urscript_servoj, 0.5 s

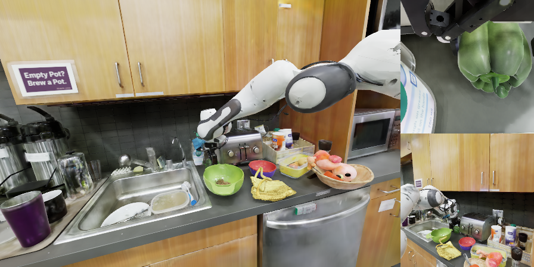R joints 22 61 -12 -61 5 125 118, 770 183 40, 9 -7 -99, -96 25 -11, 87. Camera 80 537 409, 90 -38 -21, -40 -91 -8
servoj([0.3807, 1.0587, -0.2084, -1.0699, 0.0854, 2.1855, 2.0539])
rq_move(1)

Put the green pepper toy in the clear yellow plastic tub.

servoj([0.3778, 1.0894, -0.2096, -1.0286, 0.0850, 2.1971, 2.0586])
rq_move(127)
